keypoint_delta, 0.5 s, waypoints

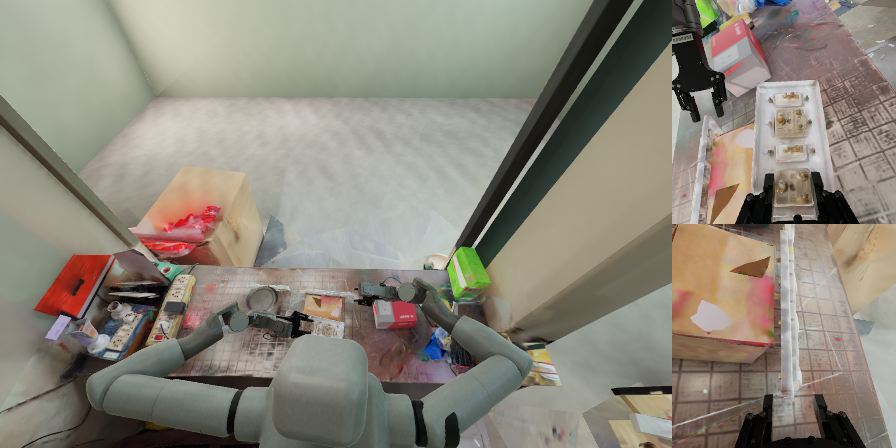R 81 1036 488, -69 66 28, 10 -29 95, 38. L -110 994 345, 83 55 6, -20 40 -89, 34. Camera 1102, -1 76 65, 100 1 0

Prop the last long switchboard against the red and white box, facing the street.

R576414504492493472507521483 L577463585511484544513465497
